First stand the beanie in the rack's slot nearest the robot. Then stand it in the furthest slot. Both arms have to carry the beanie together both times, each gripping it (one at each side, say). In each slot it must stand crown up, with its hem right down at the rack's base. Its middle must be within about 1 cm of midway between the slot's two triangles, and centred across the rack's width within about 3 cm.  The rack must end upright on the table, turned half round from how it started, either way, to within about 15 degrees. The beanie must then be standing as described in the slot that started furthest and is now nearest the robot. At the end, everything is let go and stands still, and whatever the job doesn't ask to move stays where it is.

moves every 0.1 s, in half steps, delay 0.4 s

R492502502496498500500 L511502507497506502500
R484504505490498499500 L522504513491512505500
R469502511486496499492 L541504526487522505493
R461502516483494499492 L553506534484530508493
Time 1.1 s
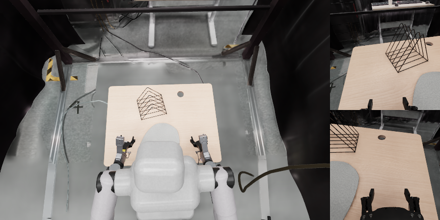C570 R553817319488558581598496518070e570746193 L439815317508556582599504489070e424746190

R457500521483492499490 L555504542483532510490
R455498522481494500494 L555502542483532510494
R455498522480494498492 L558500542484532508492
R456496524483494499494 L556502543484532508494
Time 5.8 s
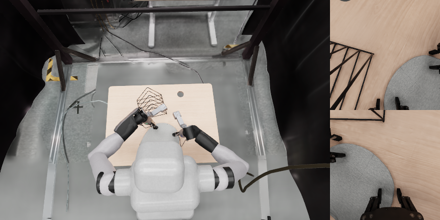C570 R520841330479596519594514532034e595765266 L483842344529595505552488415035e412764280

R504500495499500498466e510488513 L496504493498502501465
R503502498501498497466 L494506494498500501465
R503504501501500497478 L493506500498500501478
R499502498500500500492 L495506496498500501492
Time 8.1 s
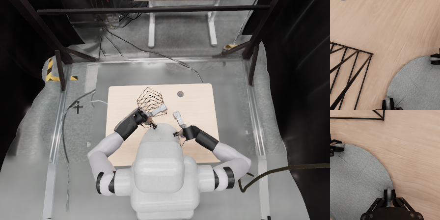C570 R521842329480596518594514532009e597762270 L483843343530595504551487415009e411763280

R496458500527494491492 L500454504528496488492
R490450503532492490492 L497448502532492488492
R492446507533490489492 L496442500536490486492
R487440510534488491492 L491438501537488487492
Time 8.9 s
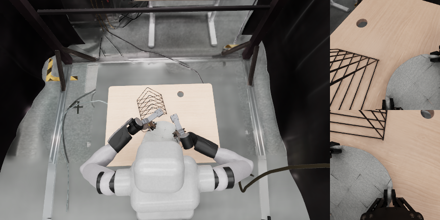C570 R521827333489586549592491538009e600760266 L482828344538585537556510418009e403765260

R483430522532482495492 L485428502533482492492
R479428524531480498492 L483424503534482494492e493490446
R480424528534480498492 L483422503534482494492e496488451
R481422530534482498492 L483422503533482497493
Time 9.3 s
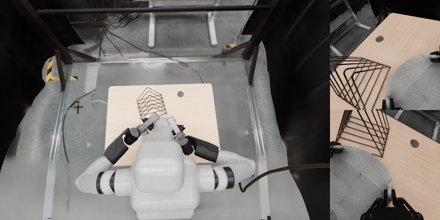C570 R518814338487573567586475544009e602758266 L478815345537571560566526429009e400764246

R480422528532482499492 L483422503533482497493
R479422531533480501492 L484422505533484497493
R481424530533478504492 L484424505533486497493
R481426527533478504492 L486426504533488497493
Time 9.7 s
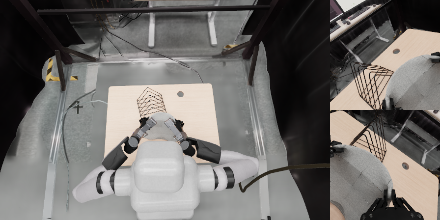C570 R515800343478556580579462548009e606754268 L474801346529553580575539446008e399763235

R483428526534480506492e520472498 L488430503531490498493
R485432525530478508492e517474494 L488432503529494499493
R488438523530478508492 L490432503531496498492
R490438522532480507492 L488434503533498501492e498494489
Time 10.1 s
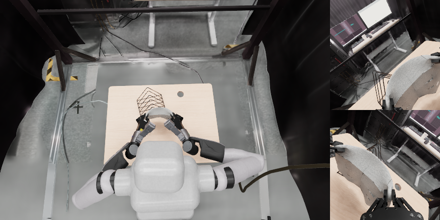C570 R511787349466539586573453550009e610749270 L471787347522535591579549463008e400761230

R489440521530480508492 L489440502532500502492
R488440519530480508492 L486440504530500503492
R490440518530480508492 L487438505531504505492
R490442515527480507492 L487438505529508506492
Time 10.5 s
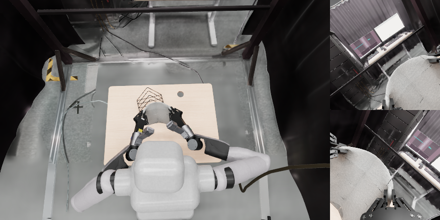C570 R507772354449514585568445549009e613743270 L468772347518510598580556480008e399760227

R492442514525482506492 L487438505526510505492
R493446511516484504492 L488440507518510503492
R492448510510486501492 L489446509510512501492
R494454513505490501492 L493450511505512501492
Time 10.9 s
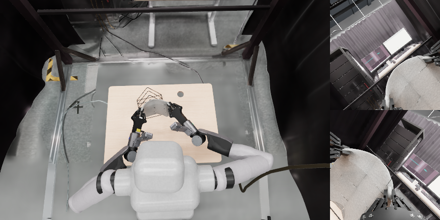C570 R504760356436494577563439548009e615739271 L465761348520491597578561489008e396757227

R493458516503490501492 L492456514504510502492
R492468521503492501492 L492464521504508500492
R494472529e492510510 L491468528504506500492
R491484528e487518510 L491478531
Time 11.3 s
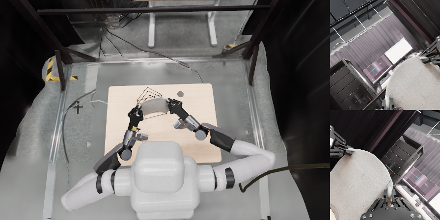C570 R503752358429488570560437549009e615737273 L463753349528485595576563487008e390752230

R492490526 L491484528
R493496520 L494488522e511516507
R494492517 L495488519
R492492514 L496488516
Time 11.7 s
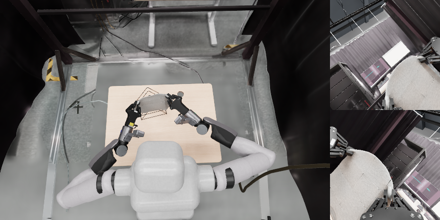C570 R501747363427487567558436551009e615737275 L462749353532484593575564485009e388750233

R494494513 L496488516
R496494512 L497488514
R496494512 L497488514
R493492511 L498488513
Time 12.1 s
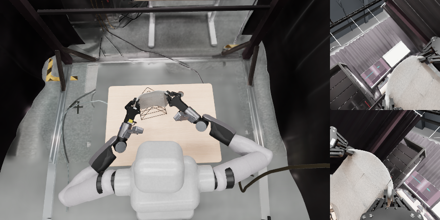C570 R501748366427487567558436551009e613739276 L461749357532484593575564485009e389752234

R493492509 L499488510
R496492505 L499488505
R498494501 L499490503
R497494499 L501490502
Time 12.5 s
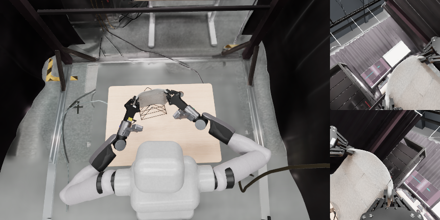C570 R500748369427487567558436551009e612740278 L460749359532484593575564485009e389753235

R497494499 L501490502
R497494499 L501490502
R499496498 L500492500
L500494500
hold
